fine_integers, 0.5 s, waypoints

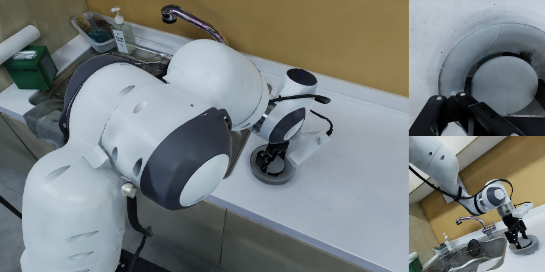R 543 -213 308, -1 0 -100, -87 50 1, 74. Camera -5 -221 1068, 58 25 -78, 40 -92 0
54348,-21327,30767,15666,-27105,-52,7450

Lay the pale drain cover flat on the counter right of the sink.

53825,-21272,29930,15830,-27120,-53,8800
